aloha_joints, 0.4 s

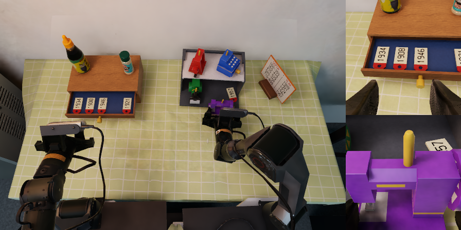R joints 40 117 -33 52 -56 -10, 369 -152 37, 87 -7 -49, -8 -100 -1, 81. L joints 3 31 -28 -1 33 1, 215 316 246, 83 11 -55, 9 -99 -6, 41. Camera -13 19 861, 40 2 -91, 2 -100 -1
[0.058, 0.546, -0.488, -0.016, 0.581, 0.020, 0.41, 0.693, 2.038, -0.584, 0.908, -0.979, -0.183, 0.81]

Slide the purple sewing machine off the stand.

[0.058, 0.546, -0.488, -0.016, 0.581, 0.020, 0.42, 0.812, 2.017, -0.529, 1.024, -1.005, -0.169, 0.40]
